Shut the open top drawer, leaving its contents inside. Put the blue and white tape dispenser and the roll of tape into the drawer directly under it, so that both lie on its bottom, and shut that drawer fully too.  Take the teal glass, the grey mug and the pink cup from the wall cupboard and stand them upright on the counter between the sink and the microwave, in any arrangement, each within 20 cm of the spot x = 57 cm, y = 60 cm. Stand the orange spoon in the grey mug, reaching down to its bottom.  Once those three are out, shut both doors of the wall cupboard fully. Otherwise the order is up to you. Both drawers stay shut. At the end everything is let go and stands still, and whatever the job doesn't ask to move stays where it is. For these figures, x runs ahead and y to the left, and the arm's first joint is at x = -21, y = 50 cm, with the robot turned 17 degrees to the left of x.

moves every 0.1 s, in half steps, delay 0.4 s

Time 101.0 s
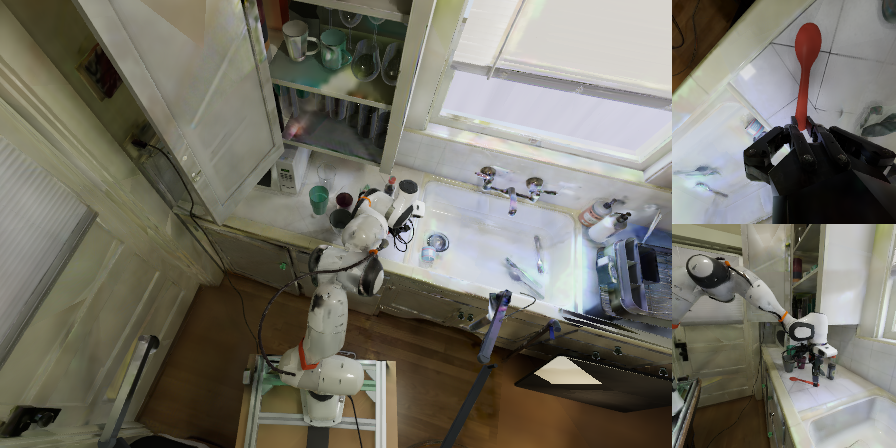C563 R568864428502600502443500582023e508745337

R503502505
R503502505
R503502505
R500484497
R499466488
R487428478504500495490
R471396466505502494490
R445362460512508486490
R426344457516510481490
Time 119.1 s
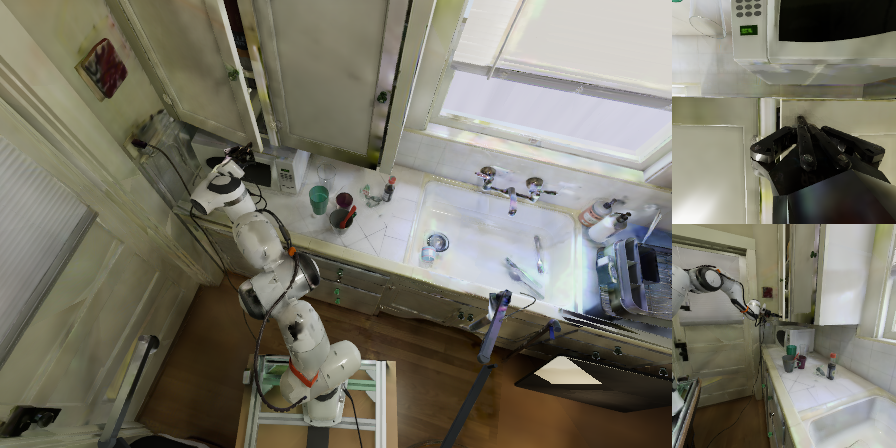C563 R421779477533523591406500534000e464735324

R503498547
R505498548
R505500548
R504500544
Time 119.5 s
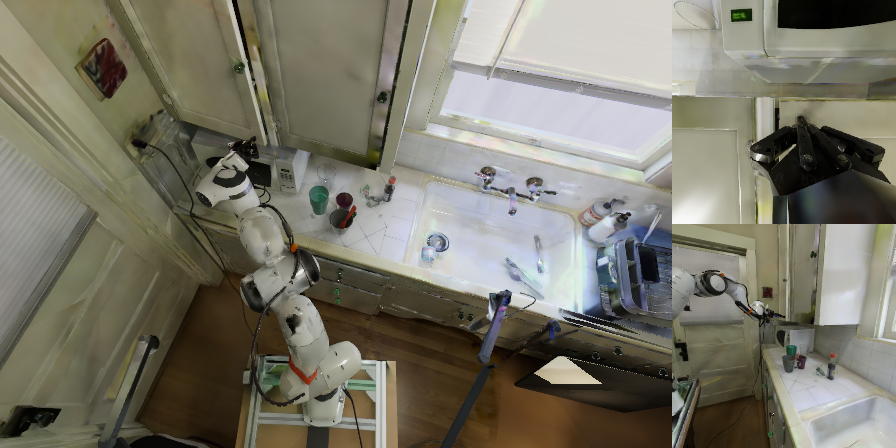C563 R422779484533522592406500534000e464739328

R503500542
R500502534
R498502526
R498502521
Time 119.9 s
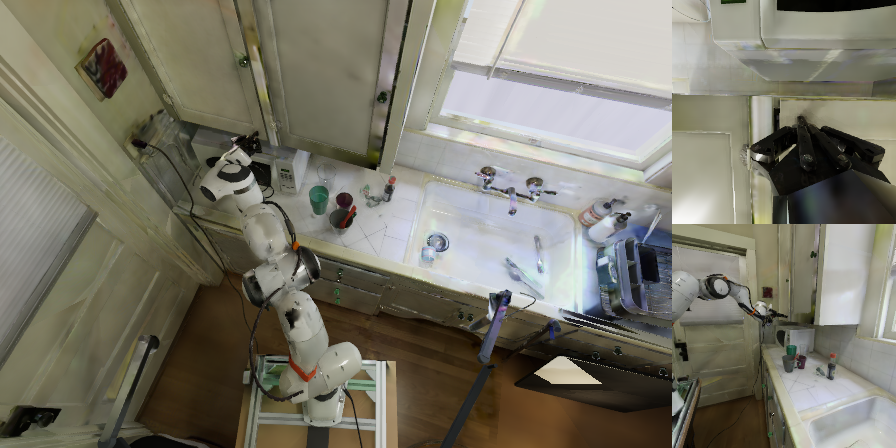C563 R425779490533522592406500534000e464743332

R500500500
hold
hold
hold
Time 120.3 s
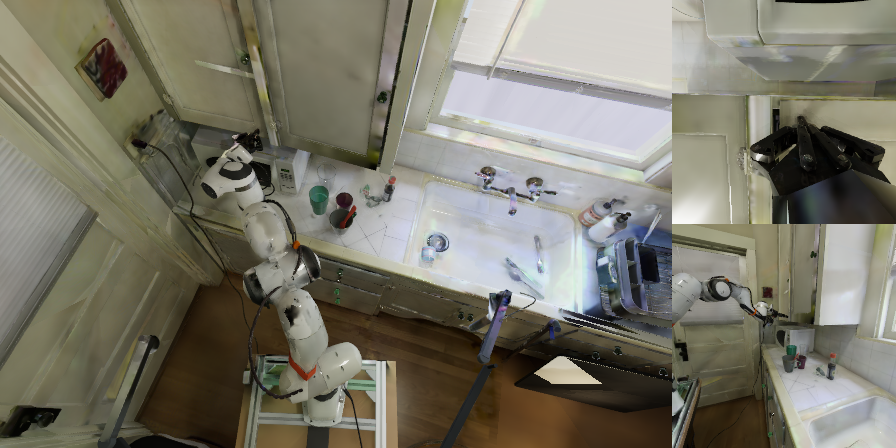C563 R425779492533522592406500534000e464745333

R495496486
R490494473
R481488449500500500514
R474484428500500500514
R472478415500500500540
R477478409501502502530
R486478407503506500540
R491480408503506500540
R494484416502506499540
